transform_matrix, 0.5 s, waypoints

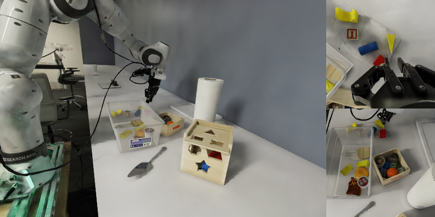R 558 267 86, -15 20 -97, 79 62 1, 28. Camera 205 -629 374, 43 84 -33, 90 -44 5
matrix: -0.599 0.787 -0.148 0.558 0.761 0.617 0.203 0.267 0.251 0.009 -0.968 0.086; gripper: 0.028

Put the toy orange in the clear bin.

matrix: -0.564 0.825 -0.041 0.583 0.824 0.565 0.047 0.106 0.062 -0.007 -0.998 0.128; gripper: 0.067
